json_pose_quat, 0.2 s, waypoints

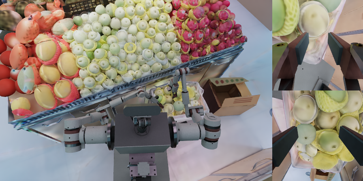R 424 -288 922, -6 -3 -100, 97 25 -7, 70. L 350 -199 832, -18 -62 -76, -65 -50 57, 34. Camera -199 24 2222, 46 0 -89, -3 -100 -2
{"right": {"position": [0.424, -0.288, 0.922], "rotation": [0.014, -0.613, -0.790, 0.031], "gripper": 0.070}, "left": {"position": [0.350, -0.199, 0.832], "rotation": [0.343, 0.865, -0.363, 0.038], "gripper": 0.034}}

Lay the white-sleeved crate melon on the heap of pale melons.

{"right": {"position": [0.419, -0.292, 0.902], "rotation": [0.009, -0.613, -0.790, 0.016], "gripper": 0.072}}
